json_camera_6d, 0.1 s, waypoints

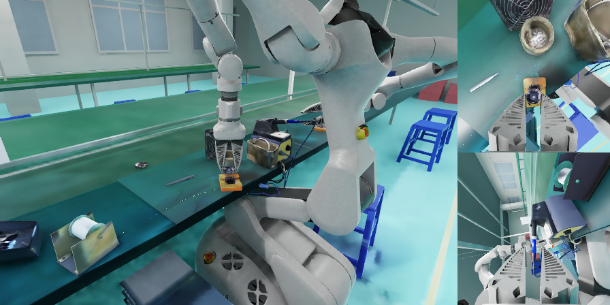R 313 -142 1005, -94 25 -23, 18 94 28, 40. L 0 53 860, -1 91 41, 100 -2 6, 39. Camera 462, 1 -91 -40
{"right": {"position": [0.313, -0.142, 1.005], "rotation": [-0.283, -0.224, 0.933, 0.180, 0.943, 0.281], "gripper": 0.040}, "left": {"position": [0.000, 0.053, 0.860], "rotation": [-0.068, -0.406, 0.911, 0.998, -0.022, 0.064], "gripper": 0.039}}

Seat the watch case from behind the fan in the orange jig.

{"right": {"position": [0.313, -0.141, 1.006], "rotation": [-0.287, -0.232, 0.930, 0.182, 0.940, 0.290], "gripper": 0.040}, "left": {"position": [0.000, 0.060, 0.859], "rotation": [-0.067, -0.407, 0.911, 0.998, -0.018, 0.065], "gripper": 0.034}}
